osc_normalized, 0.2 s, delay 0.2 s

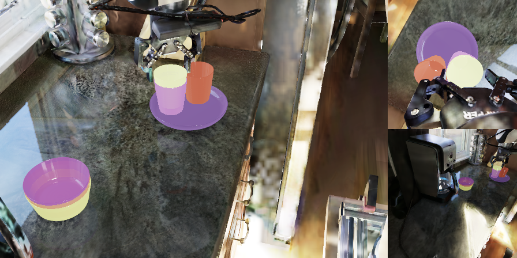R 502 -368 298, 1 1 -100, 75 66 1, 88. Camera 188 518 883, 22 -76 -62, -96 -28 0

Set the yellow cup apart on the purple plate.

[0.000, 0.000, 0.000, -0.003, 0.001, 0.001, -1.00]
